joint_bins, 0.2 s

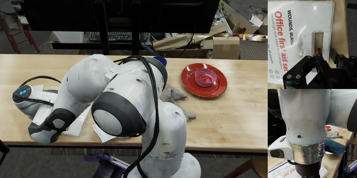R joints 42 11 42 -133 -26 141 4, 76 522 21, 15 3 -99, -98 -16 -15, 29. Camera -212 1 908, 58 25 -78, 41 -91 0

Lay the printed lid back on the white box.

129 128 127 128 128 128 128 85
